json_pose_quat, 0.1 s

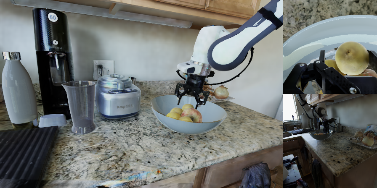R 550 213 64, 16 1 -99, -79 -59 -13, 75. Camera 79 658 307, 87 -38 -30, -39 -92 6
{"arm": {"position": [0.550, 0.213, 0.064], "rotation": [0.040, -0.890, 0.449, -0.070], "gripper": 0.075}}

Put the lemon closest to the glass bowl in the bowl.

{"arm": {"position": [0.552, 0.212, 0.063], "rotation": [0.035, -0.888, 0.453, -0.069]}}
